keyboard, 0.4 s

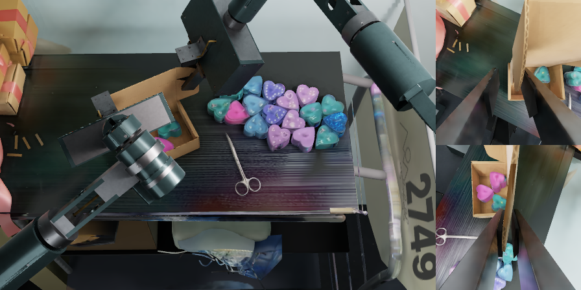R -48 833 507, -46 88 -12, -36 -6 93, 7. L -164 832 419, -20 87 46, 89 -3 45, 26. Camera 947, 0 91 42, 100 0 0

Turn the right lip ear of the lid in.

R> x2 L> r7 s42 k12 e6 l5
